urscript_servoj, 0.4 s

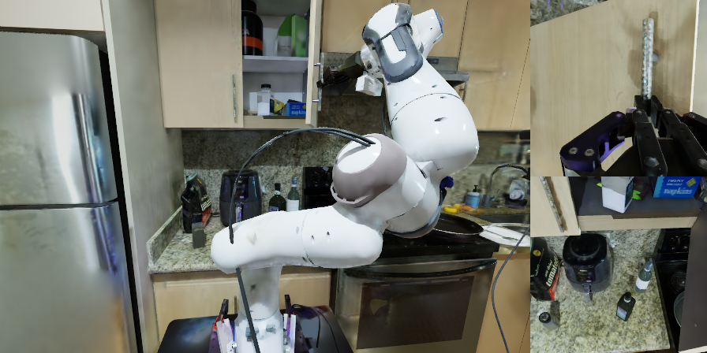R joints 37 -69 -42 -97 3 104 -42, 295 -261 733, 80 55 -26, -57 82 1, 13. Camera -510 38 540, 98 -11 -18, -11 -99 0
servoj([0.6514, -1.2091, -0.7255, -1.6974, 0.0501, 1.8231, -0.7367])
rq_move(219)

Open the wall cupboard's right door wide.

servoj([0.6922, -1.1904, -0.7566, -1.6123, 0.0417, 1.7630, -0.7584])
rq_move(254)
